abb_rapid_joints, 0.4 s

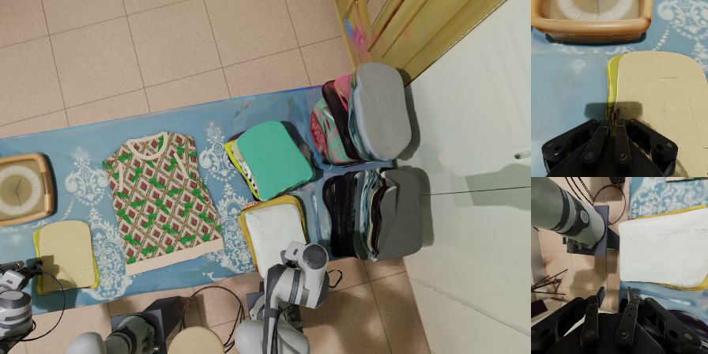R joints -23 -38 -9 -163 -16 113 -119, 203 -481 224, -24 -2 -97, 97 10 -24, 50. L joints -87 -28 139 -143 -14 177 69, 360 688 40, 38 0 -92, 1 -100 0, 9. Camera 448 -352 1437, 10 -2 -100, -16 -99 0
T_ROB_R: MoveAbsJ [-23.4,-38.2,-9.1,-163.2,-16.0,112.6,-118.9], vmax, fine, tool0;
T_ROB_R: g_MoveTo 49.6;
T_ROB_L: MoveAbsJ [-86.8,-27.5,139.1,-142.9,-13.6,177.3,69.3], vmax, fine, tool0;
T_ROB_L: g_MoveTo 8.8;

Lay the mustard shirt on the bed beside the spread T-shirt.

T_ROB_L: MoveAbsJ [-86.7,-27.5,139.0,-142.8,-13.1,177.0,69.5], vmax, fine, tool0;
T_ROB_L: g_MoveTo 48.6;
